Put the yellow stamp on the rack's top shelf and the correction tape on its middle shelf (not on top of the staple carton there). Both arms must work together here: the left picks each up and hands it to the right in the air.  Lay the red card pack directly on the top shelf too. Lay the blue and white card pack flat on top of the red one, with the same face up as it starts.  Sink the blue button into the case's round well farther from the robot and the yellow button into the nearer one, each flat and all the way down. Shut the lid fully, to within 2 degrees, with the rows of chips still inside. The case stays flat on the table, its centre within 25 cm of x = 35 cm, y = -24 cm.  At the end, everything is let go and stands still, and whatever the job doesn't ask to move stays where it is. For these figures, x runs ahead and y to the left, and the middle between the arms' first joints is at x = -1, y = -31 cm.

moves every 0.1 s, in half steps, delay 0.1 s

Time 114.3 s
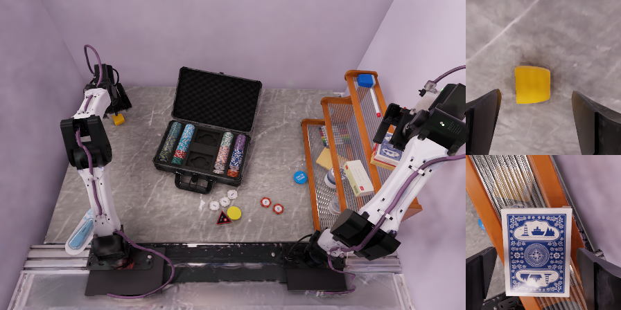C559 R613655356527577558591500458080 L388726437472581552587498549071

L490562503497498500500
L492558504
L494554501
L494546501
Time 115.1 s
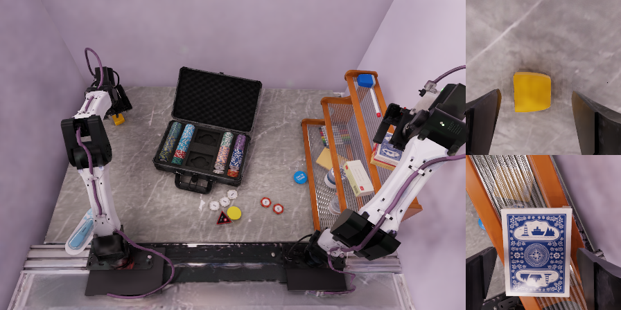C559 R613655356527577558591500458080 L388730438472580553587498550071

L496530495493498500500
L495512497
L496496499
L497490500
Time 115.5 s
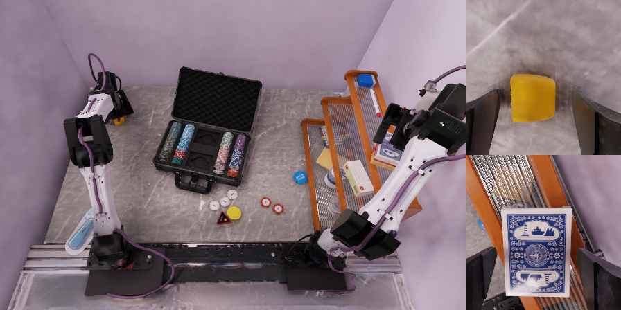C559 R613655356527577558591500458080 L388736437472582550587499550071

L497488500
L499490502
L499490502
L499490502
L499490502
L499490504
L499490504
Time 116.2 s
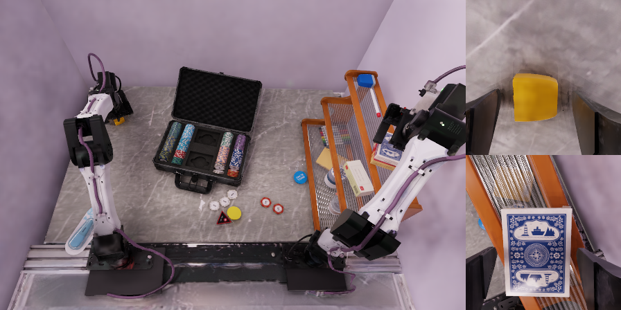C559 R613655356527577558591500458080 L387735436472582549586500550071

L500492503
hold
hold
L500500500500500500460
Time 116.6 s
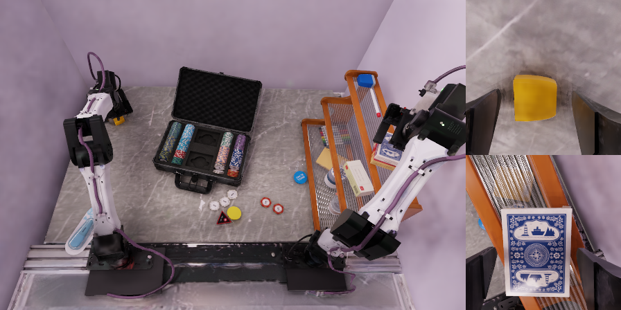C559 R613655356527577558591500458080 L387734437471582550586500550071

L500500500500500500460
L500500500500500500469
L500500500500502500490
L500500500502502501490
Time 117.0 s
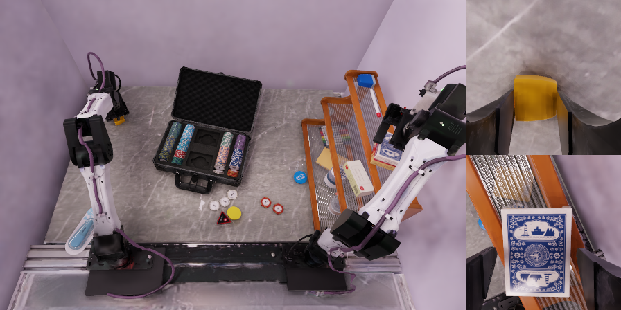C559 R613655356527577558591500458080 L387734437471582550586500550039

L500500500502500501490
hold
hold
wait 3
R500484503 L501450491503502500490
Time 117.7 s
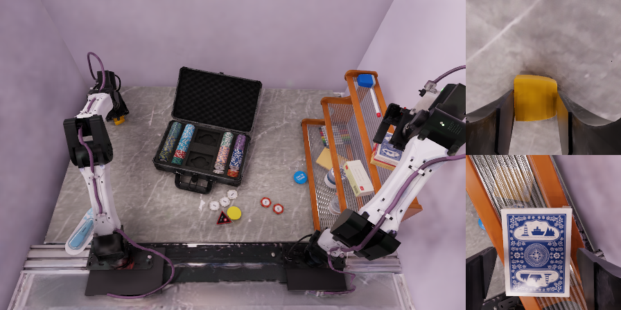C559 R613655356527577558591500458080 L387734437471581550586500551039

R504468505 L502402484504502501490
R504454505503500500507 L522382462507504493490
R500454503500498500507 L541374446511506488490
R491446491508498499505 L577390429522514476490
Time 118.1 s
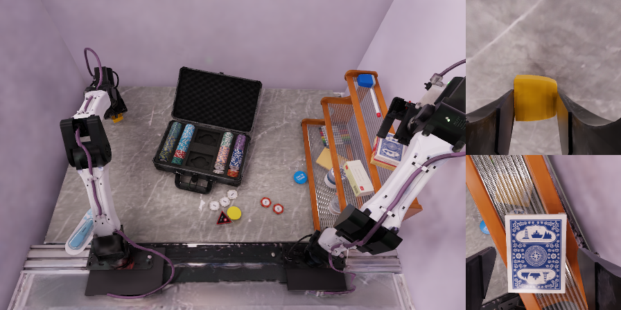C559 R614649357528575560591500458083 L388725434471580552586499550039

R486434482517500493500 L608416424528520464490
R463446483519490494500 L628436429536522457490
R438460491518478495500 L642430448546526452490
R392482500513458499500 L651418460552526451490
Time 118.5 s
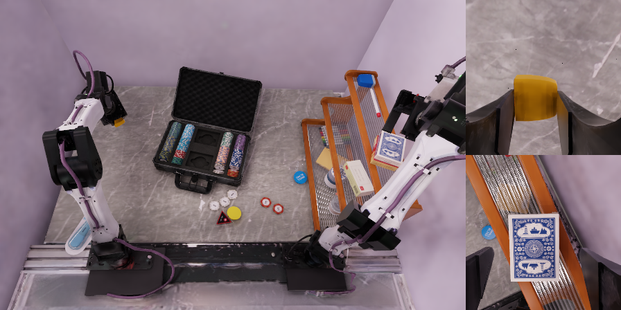C559 R614641355531570564590499457086 L398714418483578560587484546039

R359498506507440500500 L655408465556528449490
R335516511499430504500 L653404464557528450490
R337522512498430506500 L653404461559528448490
R350528521490444515500 L652406455556530449490
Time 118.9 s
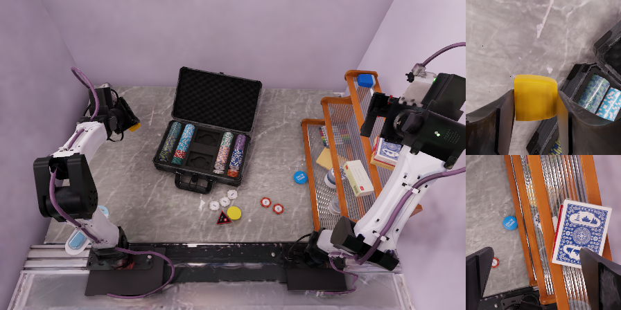C559 R594639356514566573598500481086 L417704407504564577585458531039

R362534529482456522500 L653404454554530448490
R373536535471476534500 L649400451554530448490
R381540533462494539500 L649398449554530448490
R388542531457510548500 L645398444553528449490
